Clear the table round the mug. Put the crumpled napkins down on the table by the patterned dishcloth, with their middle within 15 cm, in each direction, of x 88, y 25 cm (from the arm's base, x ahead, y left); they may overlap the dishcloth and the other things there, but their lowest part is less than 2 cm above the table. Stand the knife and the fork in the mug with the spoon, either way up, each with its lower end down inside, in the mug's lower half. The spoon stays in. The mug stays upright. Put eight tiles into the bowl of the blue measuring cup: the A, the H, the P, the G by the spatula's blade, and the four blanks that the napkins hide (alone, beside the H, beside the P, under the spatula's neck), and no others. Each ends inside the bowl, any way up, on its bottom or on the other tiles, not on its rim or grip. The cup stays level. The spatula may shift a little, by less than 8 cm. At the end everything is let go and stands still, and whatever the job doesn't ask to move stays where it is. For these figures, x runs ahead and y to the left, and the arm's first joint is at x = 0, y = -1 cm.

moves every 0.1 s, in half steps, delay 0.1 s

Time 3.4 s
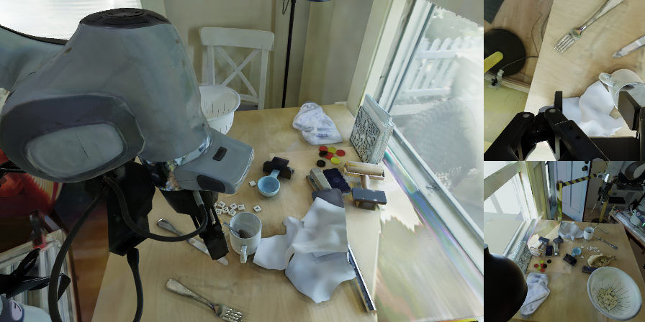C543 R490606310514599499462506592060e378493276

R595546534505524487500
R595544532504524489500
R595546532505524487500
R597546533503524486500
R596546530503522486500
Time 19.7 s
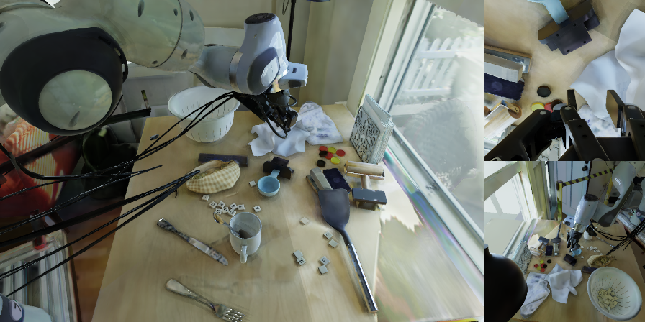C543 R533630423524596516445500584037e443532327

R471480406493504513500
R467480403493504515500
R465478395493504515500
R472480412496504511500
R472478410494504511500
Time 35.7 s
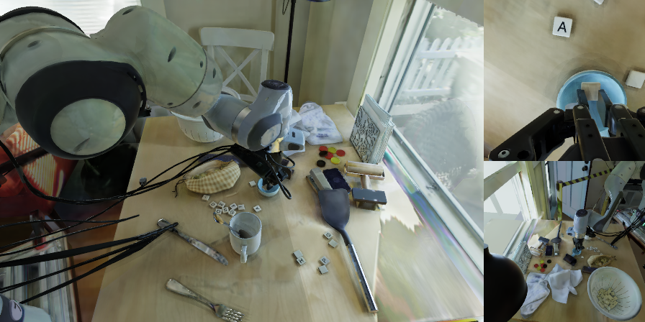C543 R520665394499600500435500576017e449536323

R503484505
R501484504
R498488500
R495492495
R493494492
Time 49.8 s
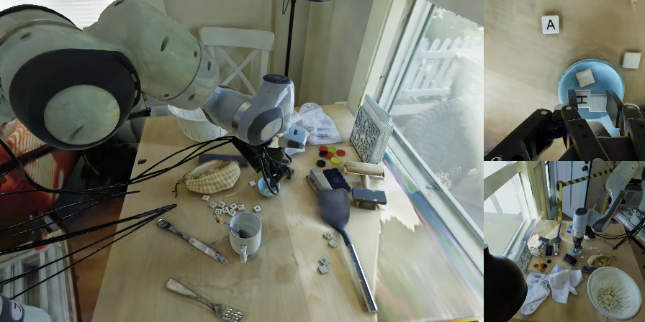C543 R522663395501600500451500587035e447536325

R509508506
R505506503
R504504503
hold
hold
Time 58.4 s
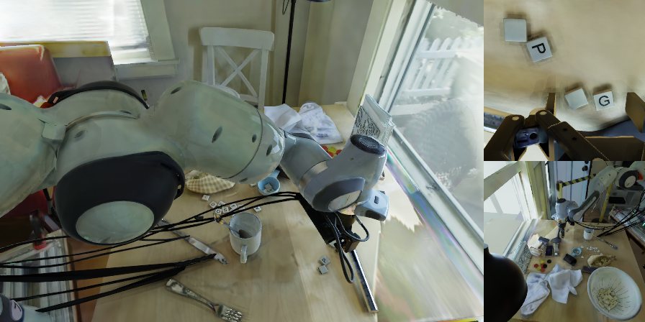C543 R561674350500600501466499594073e463554309

R496498497
R496498497
R496498499
hold
hold
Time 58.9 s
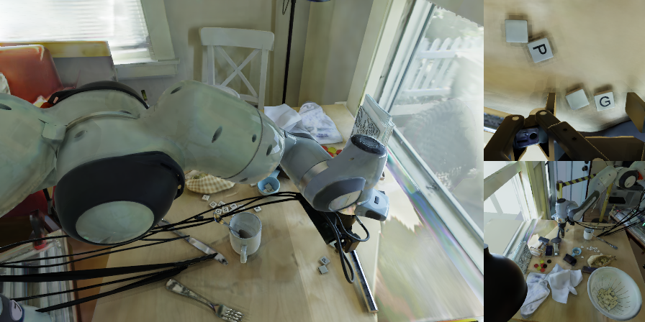C543 R561674350500600500466500594073e463554309

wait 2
R498498500500500502460
R498498500500500502460
R500498500500500500460
R500498500500500500460
R500500500500500500460
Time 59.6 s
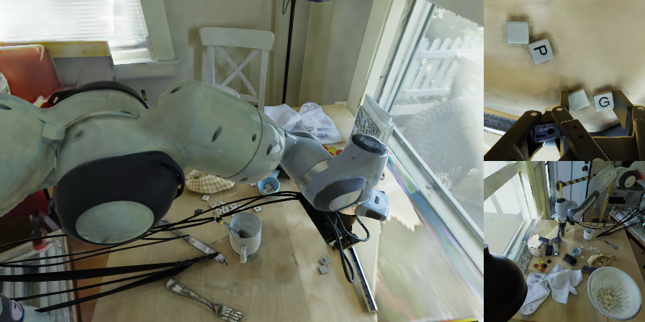C543 R561673350499600500466500594044e463554309

R498502502500500500461
R498504502500500500465
R498504502500500500465
R498504500500500500465
R498502500
R498504500
R498502500
hold
R494472499
R490440498
R472406515
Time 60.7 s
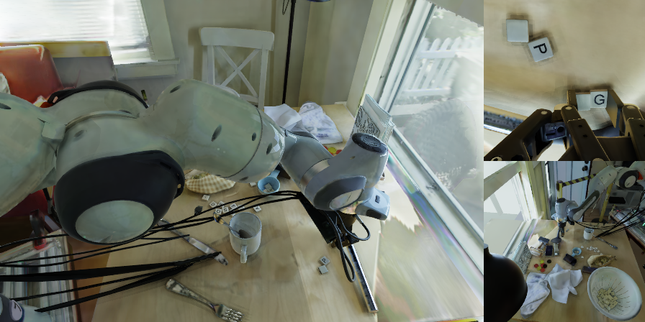C543 R561673350499600500466500594035e463554309

R455378531
R436396552
R423424564
R418458569
R437480546
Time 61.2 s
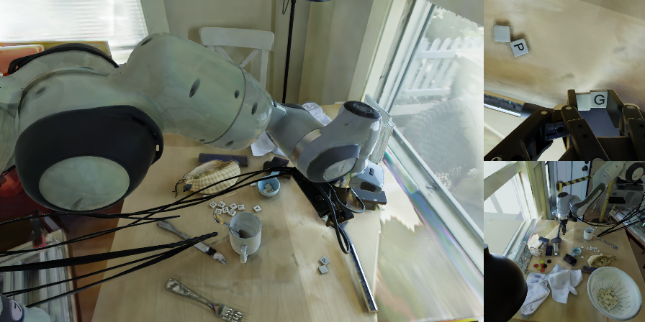C543 R555658359500600501464499593035e458542311

R443488545
R449488547
R447486558501506496490
R461484549501504494490
R458484554501504494490
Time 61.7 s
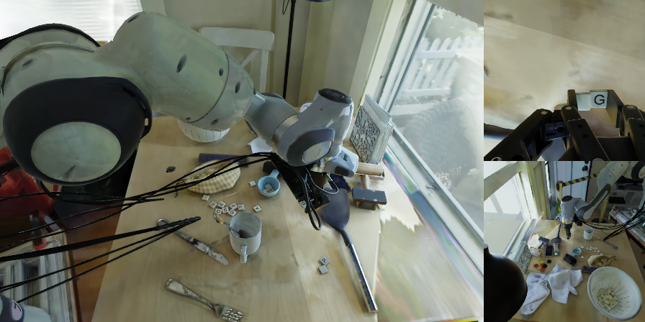C543 R544659368497600499464500593035e454538315

R457484556501504494490
R451484565501506494490
R465484550501504494490
R462484553501504494490
R459484557501504494490
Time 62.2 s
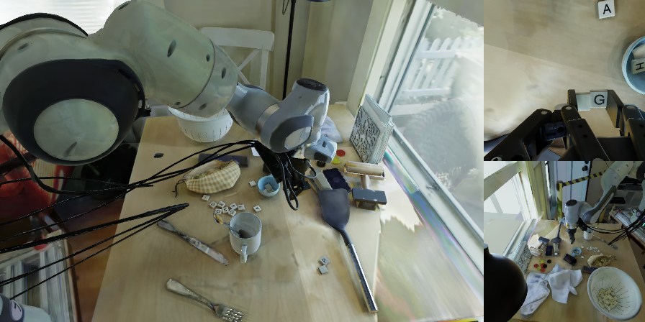C543 R534659381496600499464500593035e450536320

R457484560502506492490
R467484550502504492490
R472490545502504492490
R478496536502504492490
R484500529502504492490
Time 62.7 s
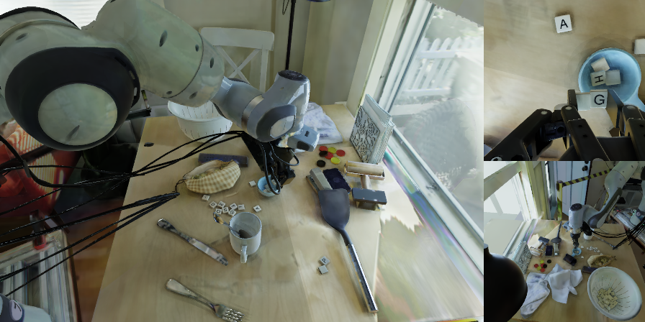C543 R526659391496600499464500593035e447535324

R486502526501504494490
R496500520501504494490
R503504515502504492490
R508508510502504492490
R511514508502504492490
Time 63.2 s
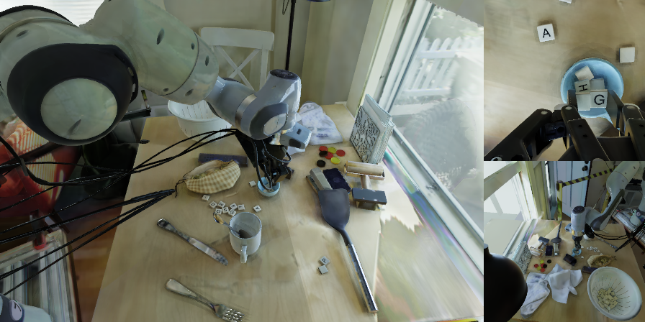C543 R522660394496600499464500593035e446536326

R511518508502504492490
R512518511502504492490
R512518511502504492490
R512512511502504492490
R514506511502504492490
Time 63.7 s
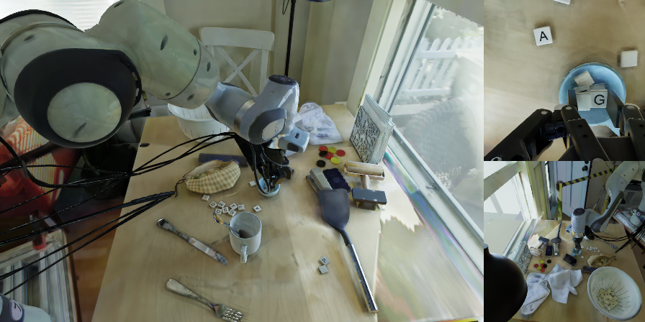C543 R521663394496600499465499594035e446537327

R516500510502502492490
R516498510502502492490
R516496510502502492490
R516496510502502492490
R515498507501502494490
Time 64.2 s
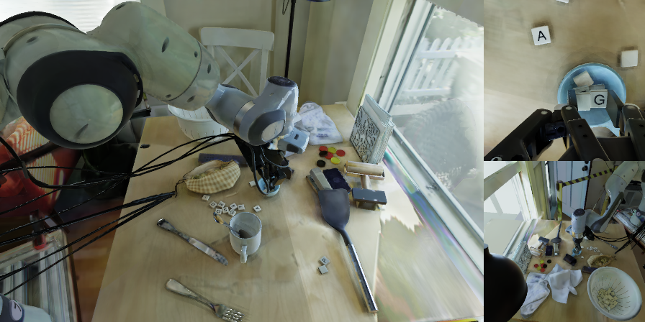C543 R521664395497600500465499594035e447537327

R509498506
R505500503
R504500503
hold
hold
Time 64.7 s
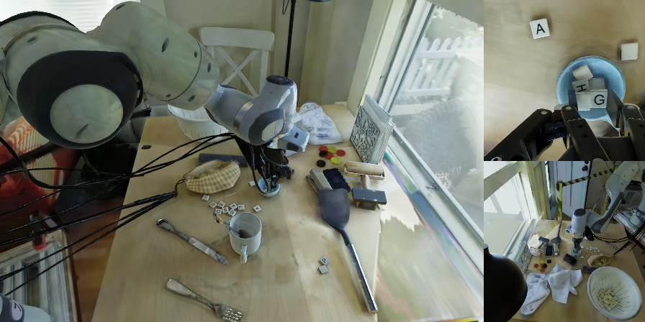C543 R523664395499600500466500594035e447537327

hold
R502500500500500500514
R502500500500500500510
R500500500500500500510
R500500500500500500505
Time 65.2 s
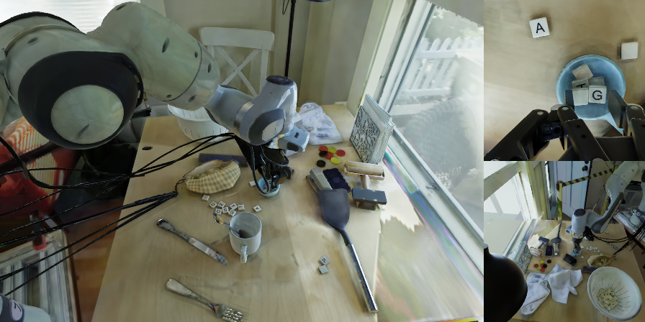C543 R523664396499600500466500594043e447538327

hold
hold
hold
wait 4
R504480491500514500521
R508458483500528500521
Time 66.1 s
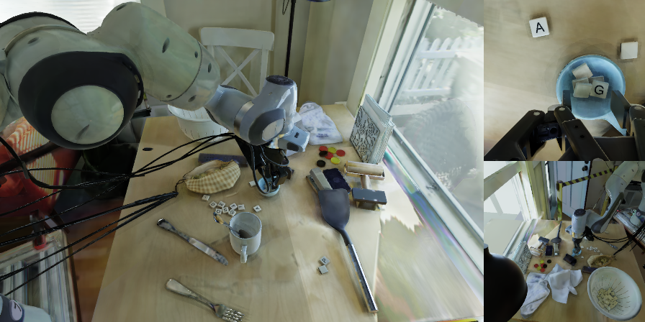C543 R523664396499600500466500594047e447537327

R517456457500540500518
R525460430500546502509
R514470433499536504500
R509480420499536506500
R506486415501538506500
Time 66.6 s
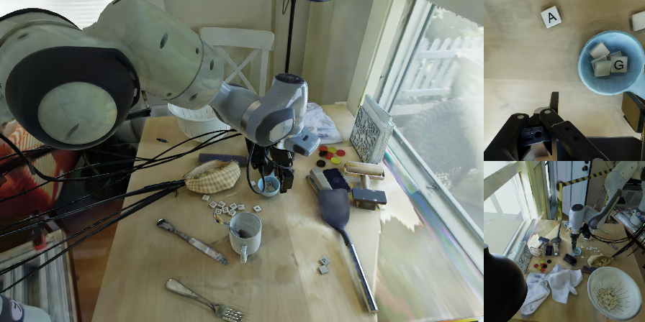C543 R530660389502600500488500599067e447536324

R499486428501534504500
R504486423501536504500
R509484418502540502500
R504484431502534502500
R507486426502536502500
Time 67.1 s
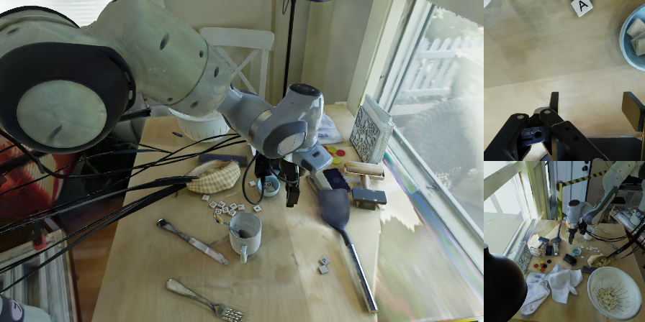C543 R535660376500600499510501600067e449534321

R511486420504538503500
R506486432504534501500
R510488424504536501500
R513490421504540501500
R506490434504534501500
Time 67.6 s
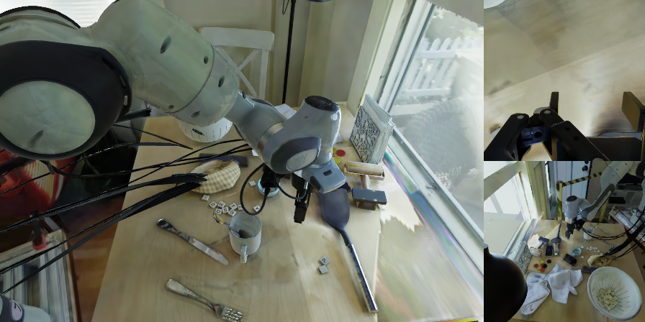C543 R540660362500600499531501595067e450533317

R509494428504538501500
R512496425504542501500
R507494440502534502500
R512500435502538500500
R514508432504542501500
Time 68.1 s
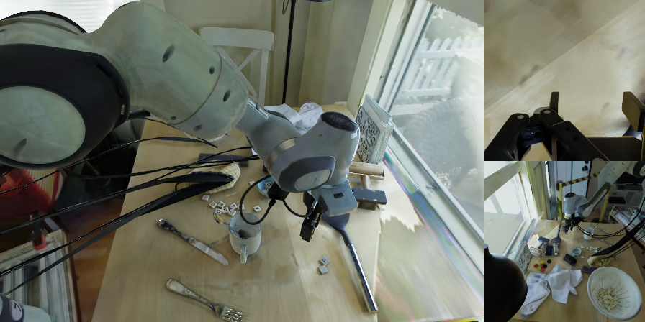C543 R545661350500600499550501587067e451532314

R510508445504534501500
R515516438504536501500
R517518440504536501500
R517518446504534501500
R515524456504528501500
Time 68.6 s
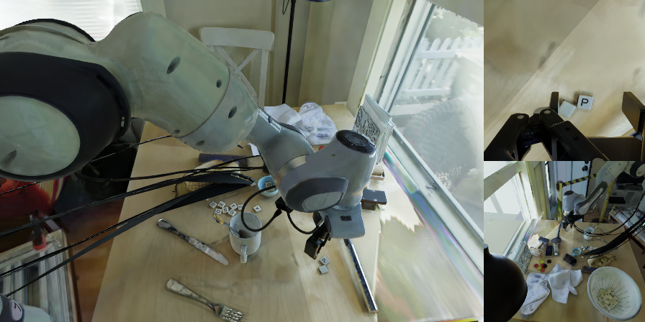C543 R549664337499600499569501572067e453534311

R515526468502522498500
R514524481502518498500
R510526492502512498500
R509524498504508499500
R508520502504506499500
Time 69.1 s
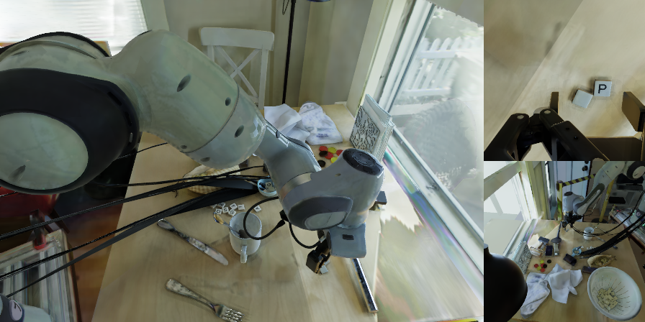C543 R551668331499600499576501564067e455536310

R508518502
R506512501
R505510503
R505510503
R505508503
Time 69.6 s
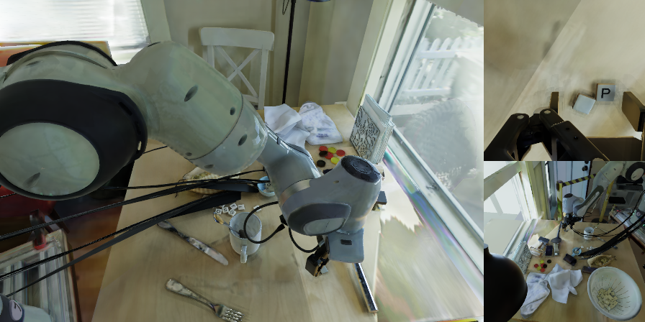C543 R551672331499600499577501564067e457539310

R505508503
R505504503
R505502503
R505500503
R505498503
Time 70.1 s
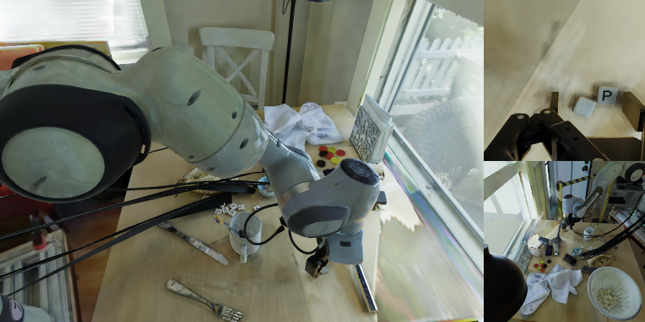C543 R551674331499600499577501564067e457540310

R503498505
R503496505
R504498503
hold
hold
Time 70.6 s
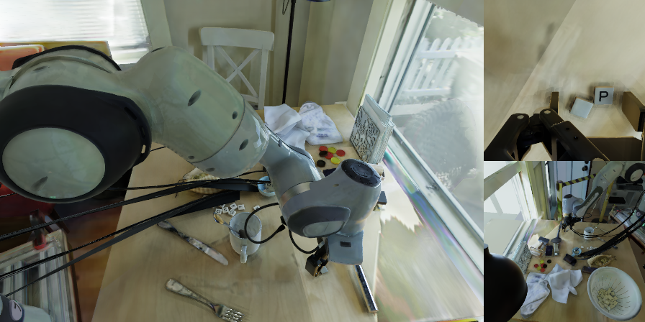C543 R552674331499600500578500562067e457540310

hold
hold
hold
hold
hold
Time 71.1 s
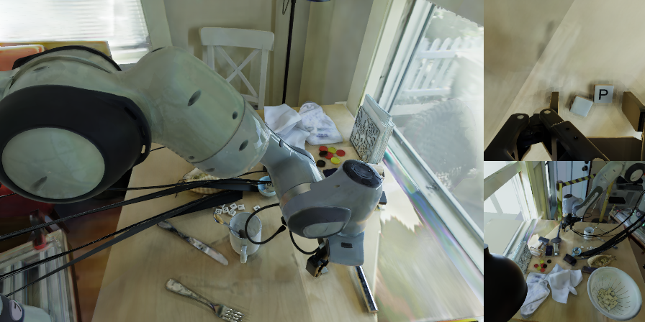C543 R552674331500600501578500562067e457540310

hold
R500500500498498500460
R500500500498500500460
R500500500500500500460
R498500500500500500460
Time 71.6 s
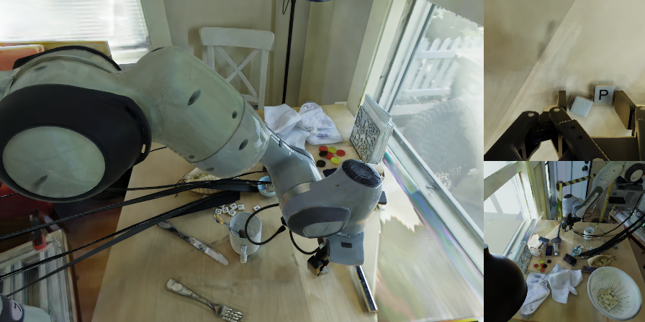C543 R552673331500600501578500563048e457540311

R496502499500500502460
R494504499500500502465
R494504499500500502465
R494504499500500502465
R494504499
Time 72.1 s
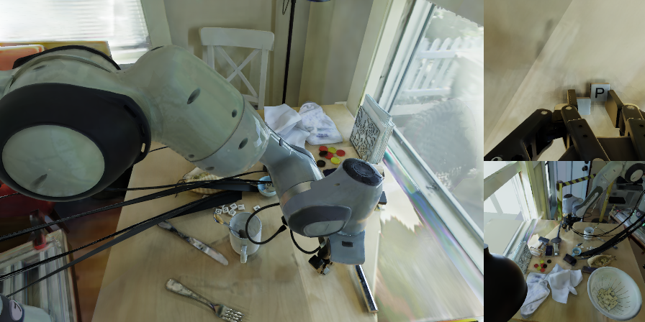C543 R552673331500600501578500563035e457540311

R494504499
R494504499
R494504499
R494470499500490502490
R494438499500480502490
R484406517500464502490
R473380533500454502490
R452398553497454504490
R433426568497458505490
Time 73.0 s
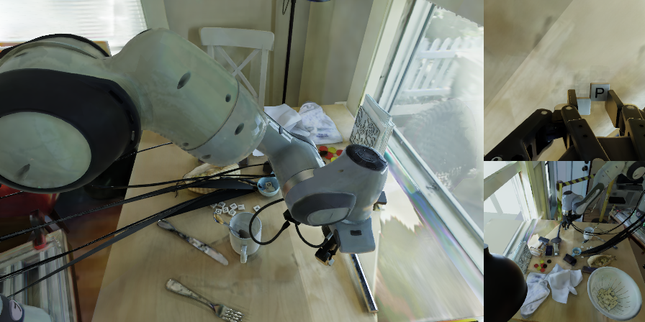C543 R554666334502600501569498573035e455537310

R421456573497460505490
R433476547496472507490
R438484544495474505490
R441482545495472503490
R437480556495468503490
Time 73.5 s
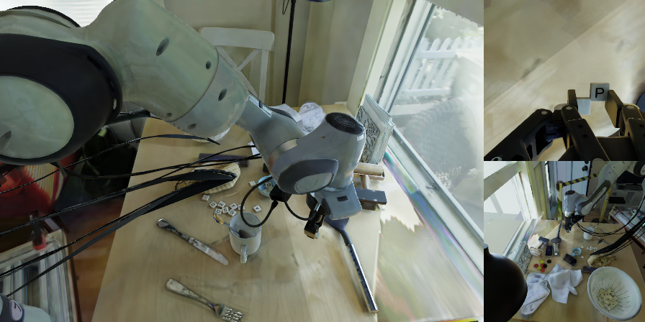C543 R547659348501600502551498586035e450531313

R445478546498474502490
R446478552498474502490
R446478554496472501490
R444480562496468499490
R451480547496474499490
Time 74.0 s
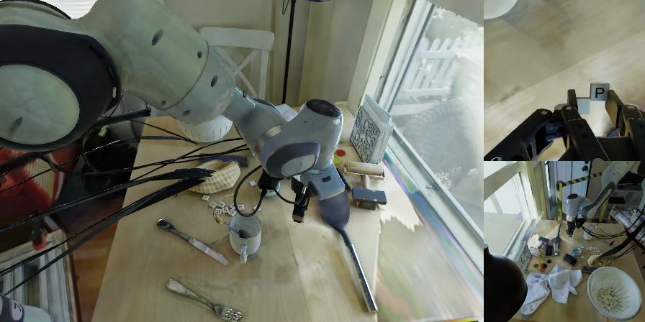C543 R539659361499600502537498593035e448530317

R449480548496474499490
R450480551496472499490
R447478558498468500490
R456478546498474500490
R455478550498474500490
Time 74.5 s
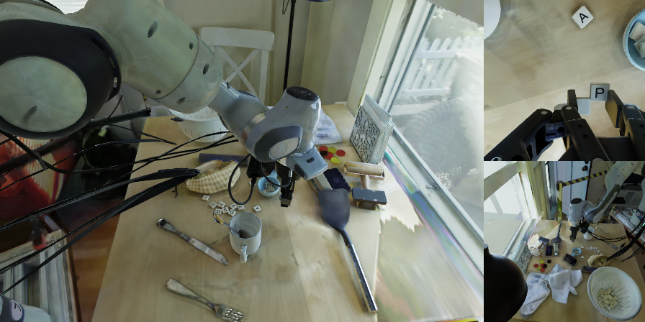C543 R531659374499600501520499598035e446530321

R456480552496472499490
R455480560496470499490
R463480549496474499490
R468486544496474499490
R476494536496476499490
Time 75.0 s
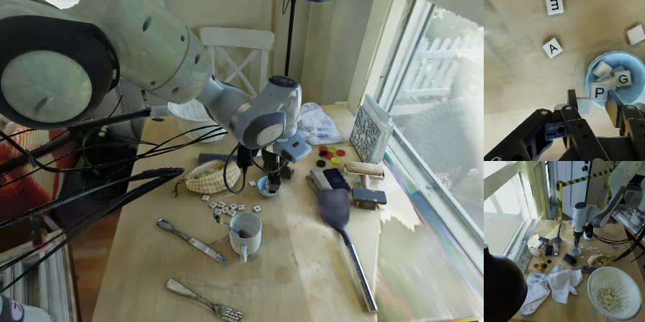C543 R522659388499600502503498600035e443530325

R481500531496478499490
R486502526496480499490
R492502517496484499490
R498506510496486499490
R503508505496488499490
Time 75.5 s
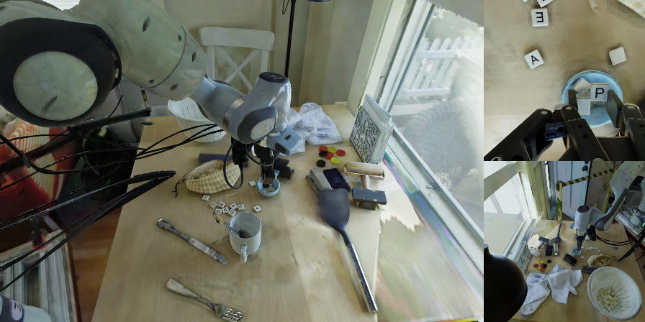C543 R518660394499600502492498600035e442531327

R504510503496488497490
R505512503496488497490
R505512503496490497490
R507512506498490498490
R507506506498492498490
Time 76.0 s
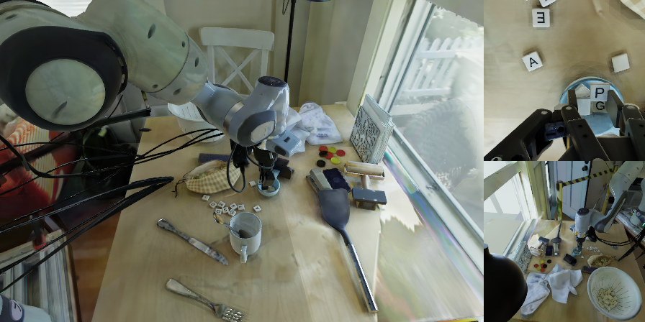C543 R517663394498600501487499599035e443533328

R507500504499492496490
R509496504499494496490
R509492504
R508492502
R508492502
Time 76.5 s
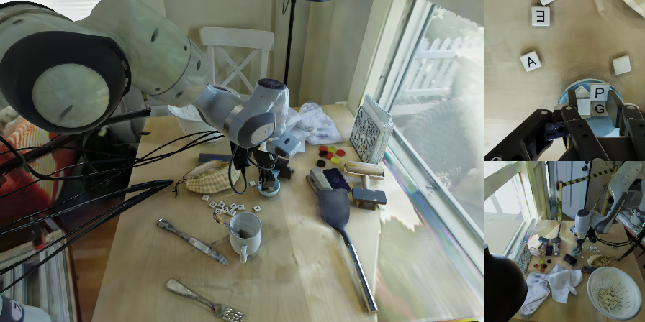C543 R517665394498600501485499599035e443534328

R506494501
R504494501
R502496498
hold
hold
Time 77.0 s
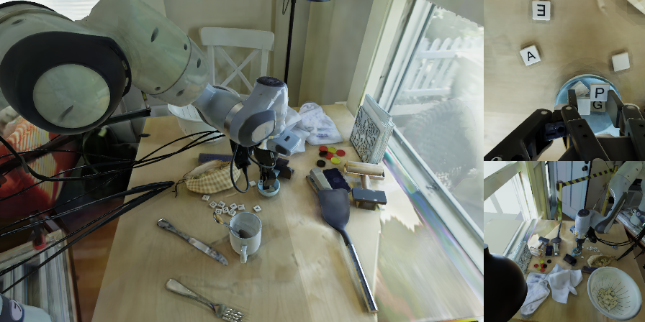C543 R518664395500600500482500598035e443534328

hold
hold
hold
hold
hold
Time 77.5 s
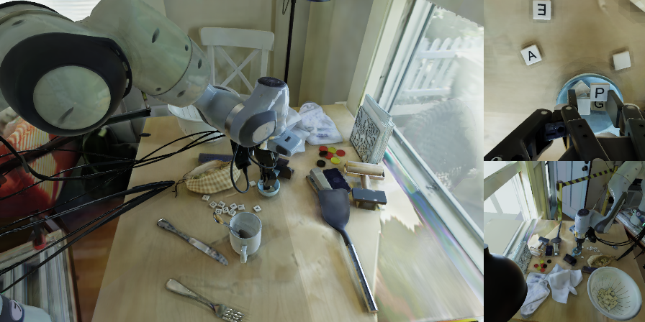C543 R518664395500600500483500599035e444534328

hold
hold
R498498498500500500514
R498498498500500500510
R498498498500500500510
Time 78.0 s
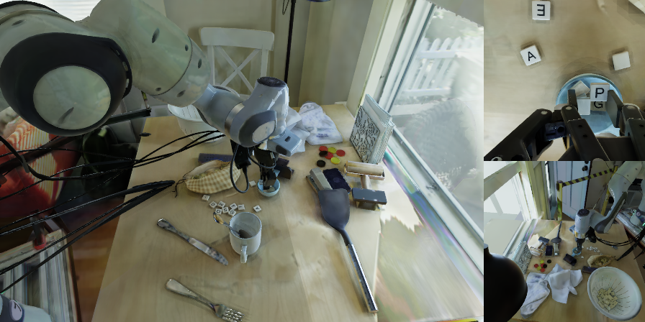C543 R518664395500600500483500599038e444534328

R498498498500500500505
hold
hold
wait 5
R494478489500488500500
R492456480500476500500
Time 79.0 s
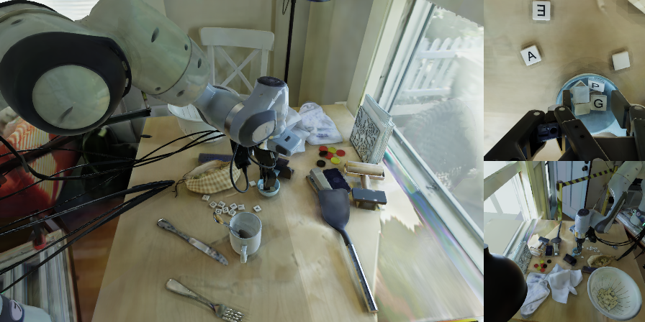C543 R518664395500600500483500599045e444533327

R481460455500464500500
R470472430500458502500
R467488426500462502500
R466516427500462502500
R468532440502464500500
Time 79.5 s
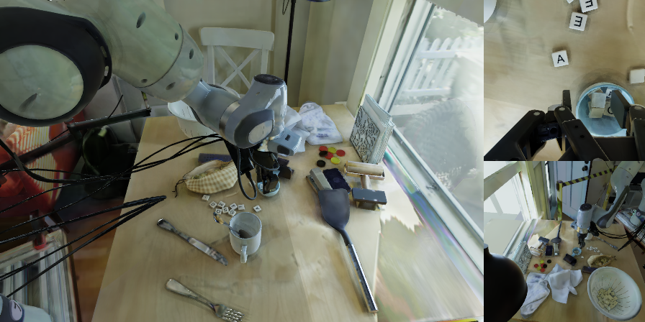C543 R515659386500600499465501594045e442527322

R473538453502468500500
R480542469502474500500
R488538481502480500500
R495530493502486500500
R500528500502490500500
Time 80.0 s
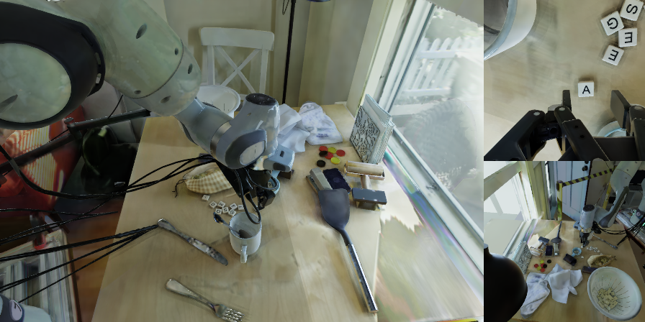C543 R511666377499600499452501588045e443525319

R505528505502492500500
R509530508502494500500
R511532508502494500500
R511528508
R512526509
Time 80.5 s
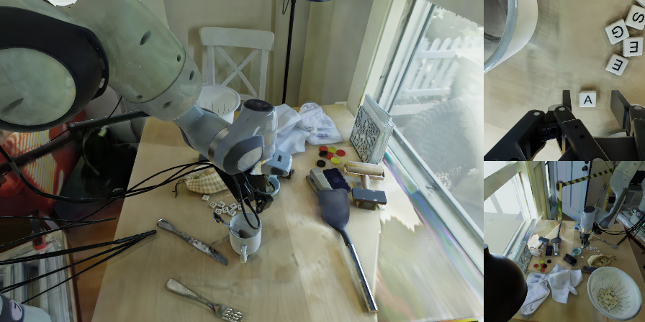C543 R509669376499600499451501587045e443526319

R514524509
R514524509
R516524510
R516520510
R516518510
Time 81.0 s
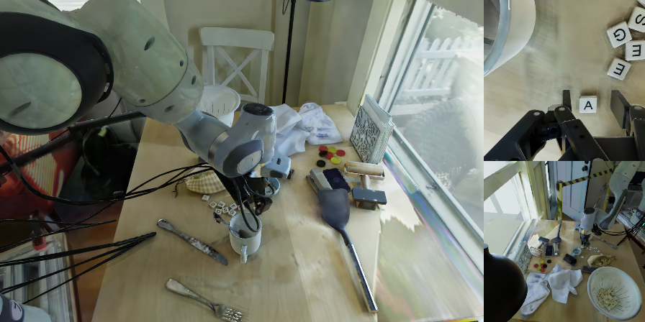C543 R509671376499600499451500587045e444527320

R518514510
R518514510
R518514510
R516512510
R512510509
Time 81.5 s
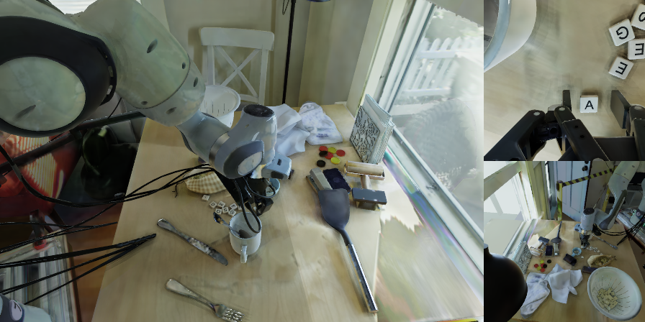C543 R510672376499600499449500586045e444528320

R507506508
R503502505
hold
hold
R496496497
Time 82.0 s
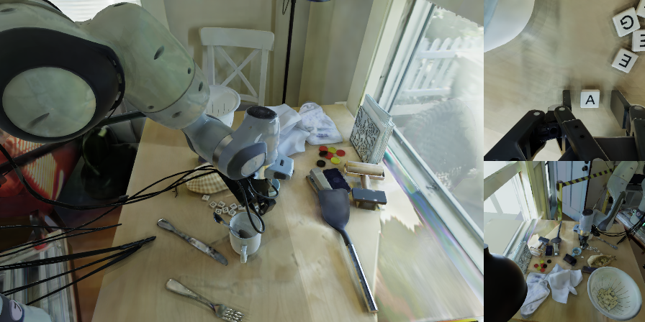C543 R511673377499600500449500586045e446530321

R496498497
R496498497
R496498497
R496498497
R496498497
R496498497
R496498497
R496498497
R496498497
R496498497
R496498497
R496498497
R496498497
R496498497500500500460
R498496498500500500460
R496498497500500500460
R496500499500500500468
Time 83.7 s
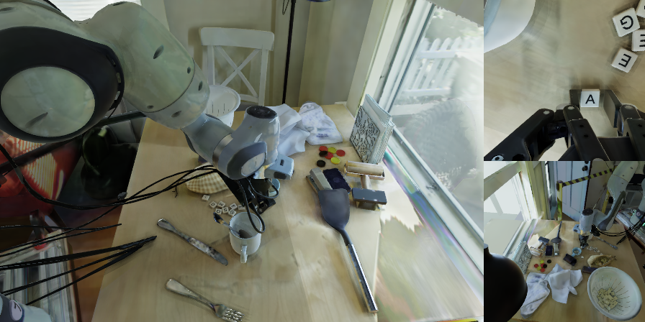C543 R511673377500600500449500586027e446529320

R496500499500500500478
R498500500500500500483
R500500500500500500483
R500500500500502500483
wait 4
R500474500
R500446500
R504410511
R506382520
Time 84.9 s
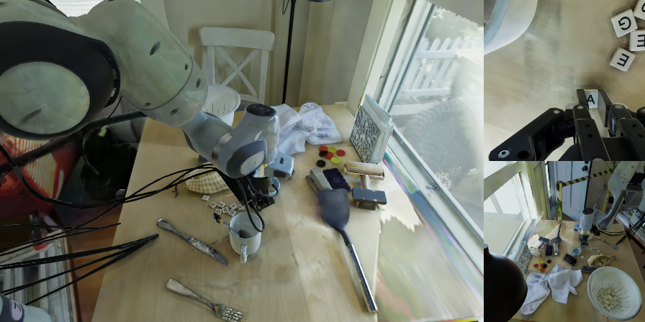C543 R511670377500600500448500586017e445528320

R515402544
R522436562
R527472573
R524500562
R524522558
